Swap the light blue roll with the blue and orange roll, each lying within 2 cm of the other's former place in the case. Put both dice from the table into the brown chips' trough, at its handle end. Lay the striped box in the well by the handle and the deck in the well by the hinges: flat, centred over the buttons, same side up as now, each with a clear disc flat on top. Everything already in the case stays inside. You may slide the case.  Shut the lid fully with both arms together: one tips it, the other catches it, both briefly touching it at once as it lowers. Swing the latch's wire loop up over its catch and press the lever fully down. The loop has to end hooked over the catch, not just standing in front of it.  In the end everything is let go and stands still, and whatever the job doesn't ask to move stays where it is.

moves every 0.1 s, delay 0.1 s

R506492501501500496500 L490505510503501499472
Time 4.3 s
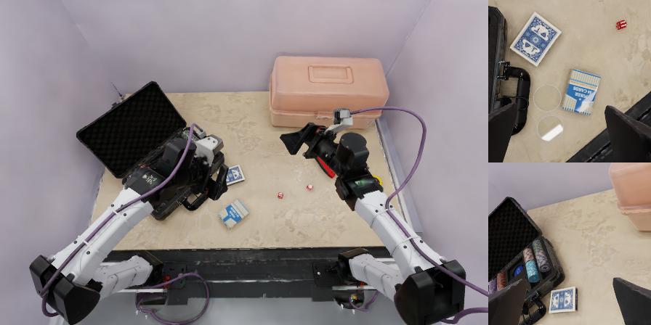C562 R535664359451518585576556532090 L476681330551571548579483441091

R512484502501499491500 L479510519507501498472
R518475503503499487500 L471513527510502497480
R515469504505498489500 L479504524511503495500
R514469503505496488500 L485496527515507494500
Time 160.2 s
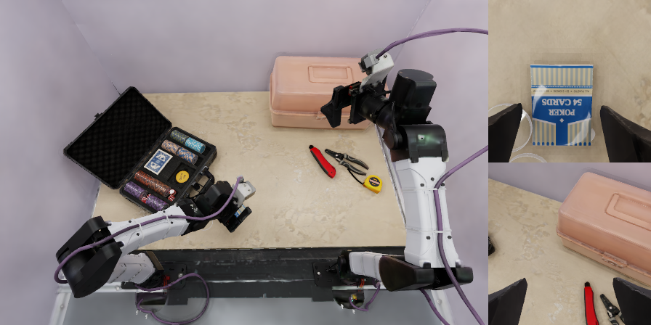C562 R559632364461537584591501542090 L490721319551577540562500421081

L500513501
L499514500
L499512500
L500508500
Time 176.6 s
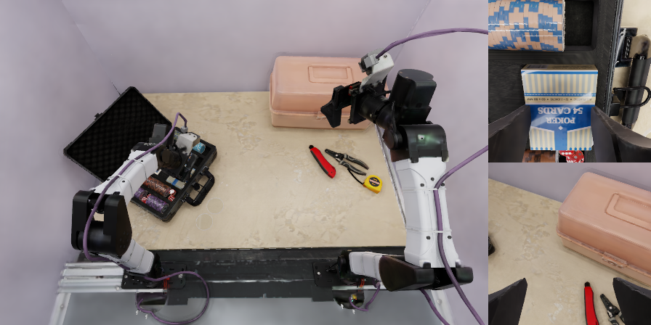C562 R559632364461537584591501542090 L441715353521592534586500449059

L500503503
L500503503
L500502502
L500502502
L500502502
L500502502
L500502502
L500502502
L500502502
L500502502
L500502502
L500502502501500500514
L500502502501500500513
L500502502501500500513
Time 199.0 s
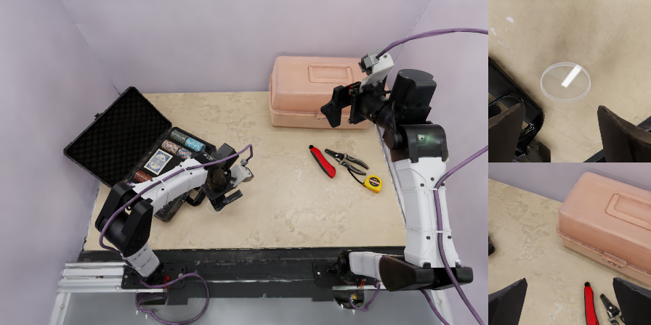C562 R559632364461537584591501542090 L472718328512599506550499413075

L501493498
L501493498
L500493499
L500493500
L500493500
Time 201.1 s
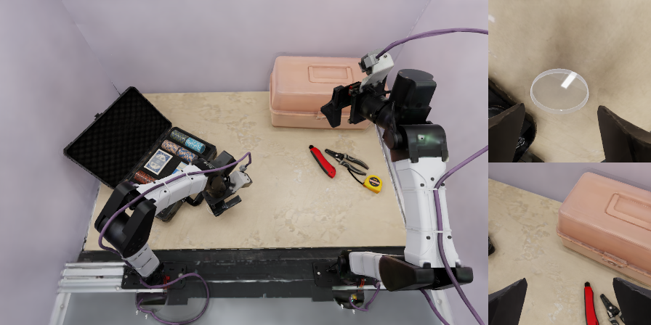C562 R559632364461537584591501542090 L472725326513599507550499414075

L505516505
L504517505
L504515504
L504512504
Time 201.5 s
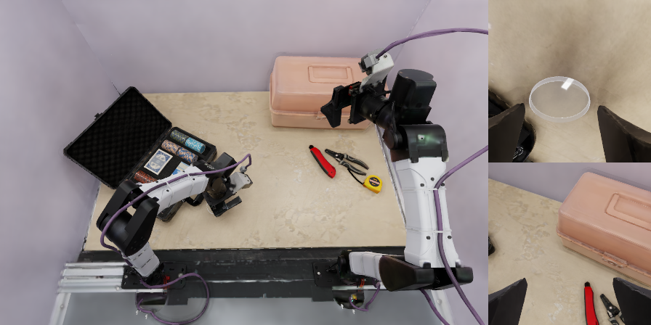C562 R559632364461537584591501542090 L472728326513599507550500414075

L504509505
L504508504
L503508504
L503508503
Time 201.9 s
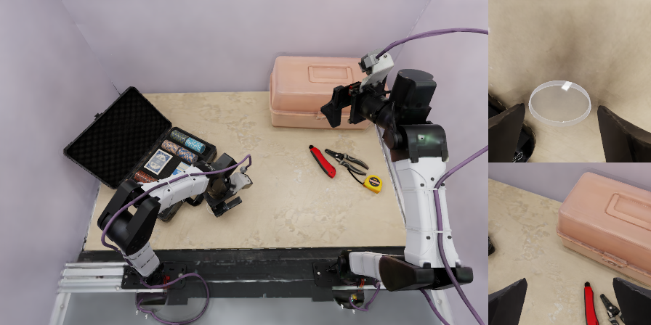C562 R559632364461537584591501542090 L472728327514599508550500414075

L502507503
L502504502
L502504502
L502504502
L502504502
L502504502
L502504502
L502504502
L502504502
L502504502
L502504502
L502504502500500500460
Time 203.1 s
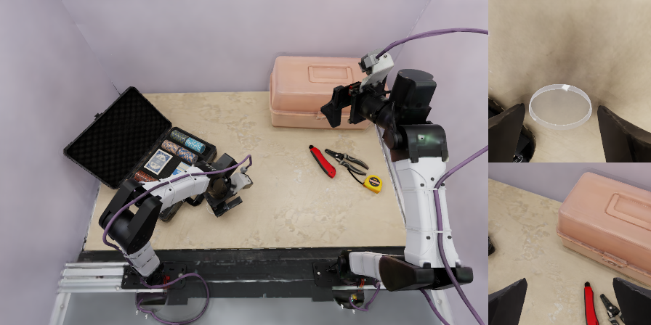C562 R559632364461537584591501542090 L472729327513599508550500414075

L502504502500500500460
L501504502500500500460
L502504502500500500460
L501504502500500500460
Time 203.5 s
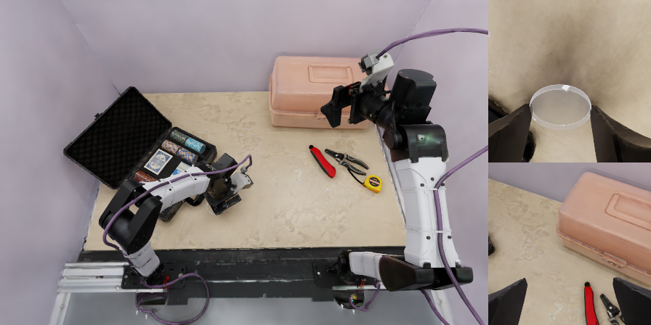C562 R559632364461537584591501542090 L472729327513599508550500414060

L501504502500500500460
L501504502
L502504502
L502483502
L501461502
L501440502
L501423502
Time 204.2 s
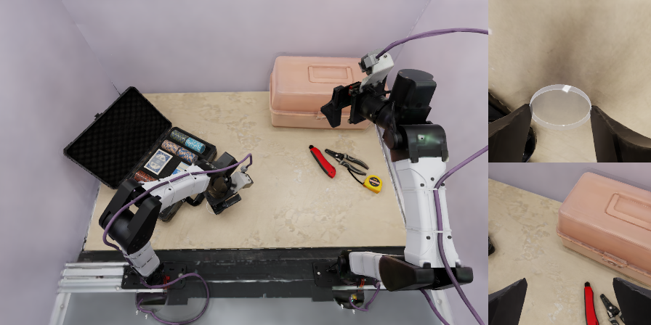C562 R559632364461537584591501542090 L473724328513599507550500414060

L492423503
L482430502501500500490
L467454507501500501490
L457472513502500501490
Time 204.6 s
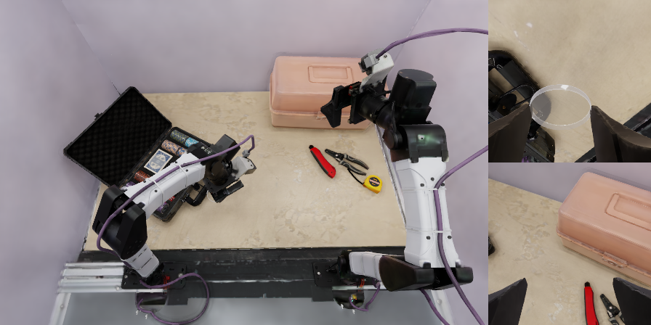C562 R559632364461537584591501542090 L473706331515598511551502414060

L454482520503501500490
L457485523505502499490
L460487524506504498490
L462488524506505498490
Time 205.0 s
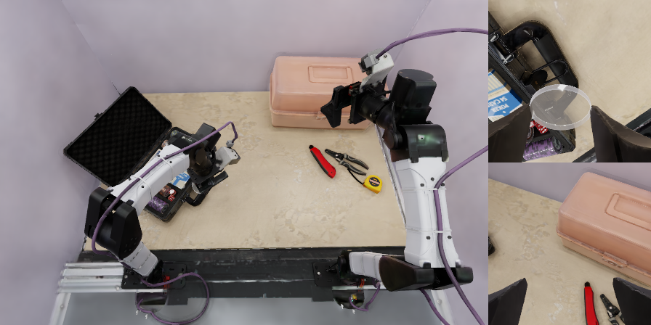C562 R559632364461537584591501542090 L460704339513598513554504416060

L463488526507505497490
L467488525508505496490
L472489524508505496490
L478489521507505496490
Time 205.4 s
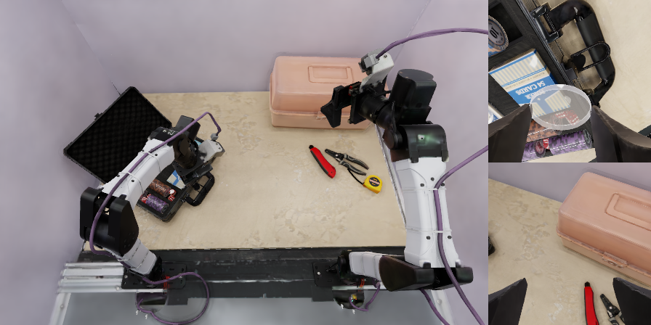C562 R559632364461537584591501542090 L448704346512598517554507416060

L487489515506505496490
L492495511503505496490
L496499510501504496490
L496502509500503497490
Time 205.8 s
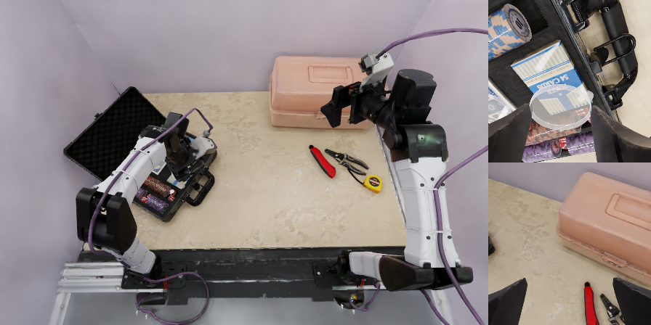C562 R559632364461537584591501542090 L444704349514597518551509415060

L496503508499502497490
L496501508500502497490
L496499509501502497490
L497499509501501497490
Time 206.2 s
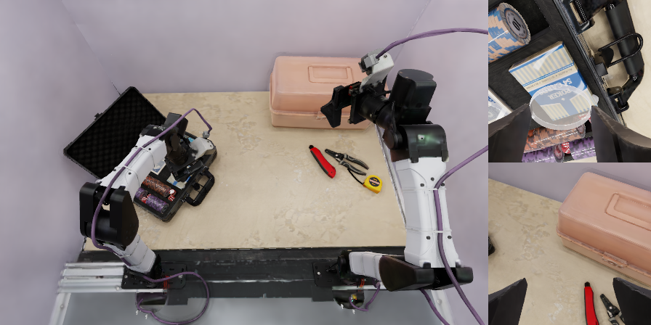C562 R559632364461537584591501542090 L442708350513598515551506414060

L497500509500501497490
L498498508501501497490
L499495507502501497490
L500491507503501497490
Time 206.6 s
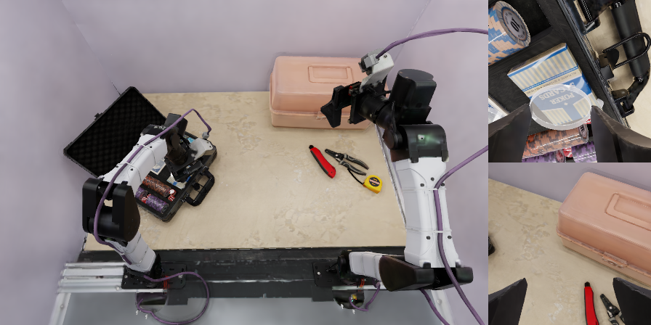C562 R559632364461537584591501542090 L441710351513598513551505414060

L500490507503501496490
L500490506502501497490
L500490506502501497490
L500491505502501497490
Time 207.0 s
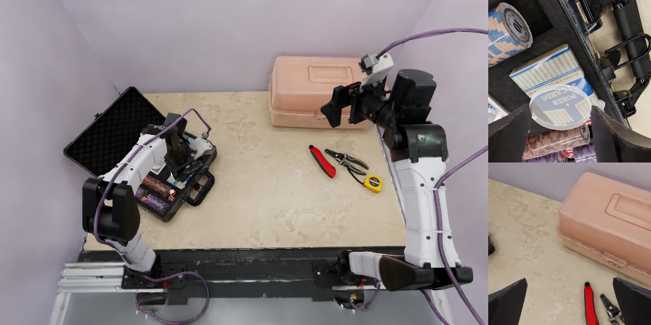C562 R559632364461537584591501542090 L441710352514598514551505414060

L500493502
L500497499
L500497498
L500497498
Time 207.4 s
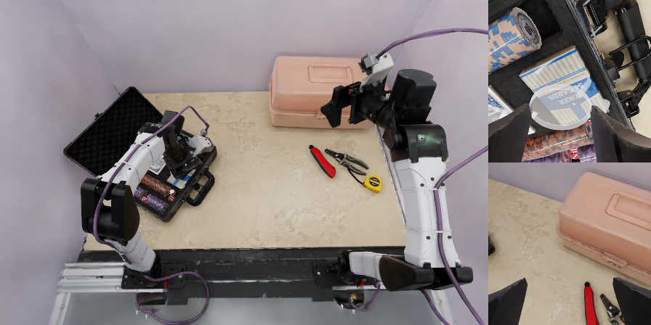C562 R559632364461537584591501542090 L441709353516598515550505414060

L500498498
L500498498
hold
hold
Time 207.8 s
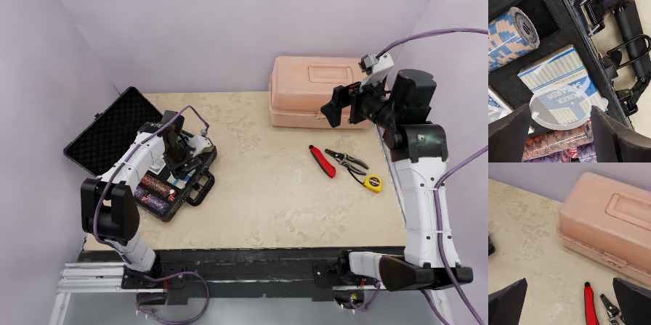C562 R559632364461537584591501542090 L441709352516598514550504413060

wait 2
L500504500499500501490
L500509500498500501490
L500512500496500501490
L500515500495500501490
L500515500495500501490
L500517499495500501490
L500517499495500501490
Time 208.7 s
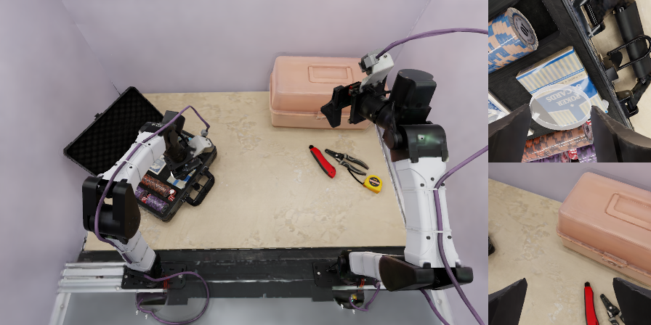C562 R559632364461537584591501542090 L441710352516598512550503413061

L500518499494500502490
L500519499494500502490
L499517499495500501490
L499512499496500501490
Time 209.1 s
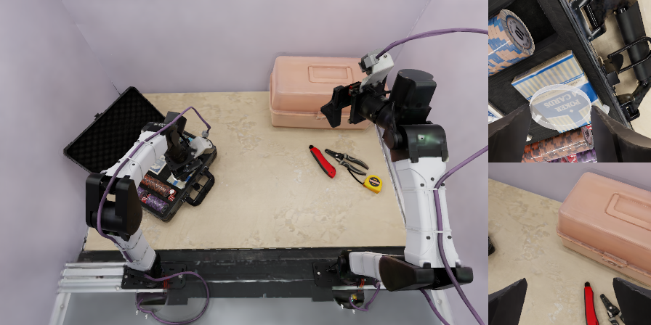C562 R559632364461537584591501542090 L441713352515598509550501413061

L500509499497500501490
L500509499497500501490
L500509499497500501490
L500509499497500501490
L500509499
L500506500
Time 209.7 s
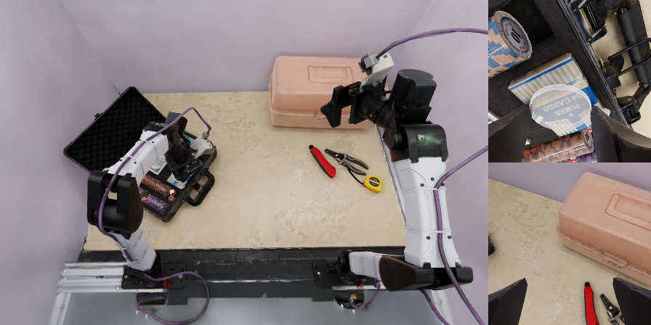C562 R559632364461537584591501542090 L441714352515599508550499413060

L500505500
L500504499
L500504499
L500504500
